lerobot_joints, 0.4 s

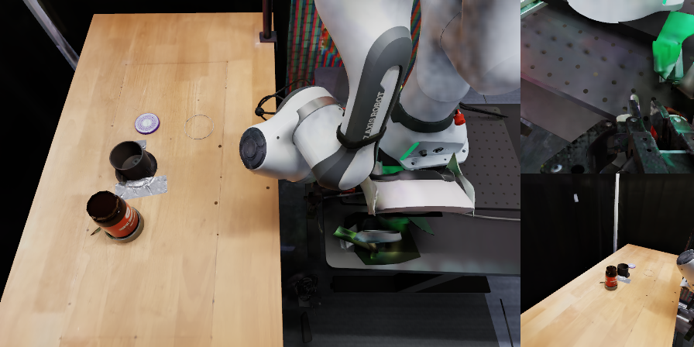R joints 15 12 15 -157 -1 128 4, 147 104 33, -61 -30 -73, -45 89 1, 18. Camera 322 485 745, 3 -45 -89, -100 -6 -1
{"j1.pos": 14.6, "j2.pos": 12.5, "j3.pos": 15.2, "j4.pos": -157.4, "j5.pos": -0.5, "j6.pos": 127.8, "j7.pos": 3.5, "grip.pos": 21}

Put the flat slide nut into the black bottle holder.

{"j1.pos": 14.8, "j2.pos": 14.4, "j3.pos": 14.6, "j4.pos": -159.1, "j5.pos": -1.5, "j6.pos": 131.1, "j7.pos": 4.1, "grip.pos": 22}
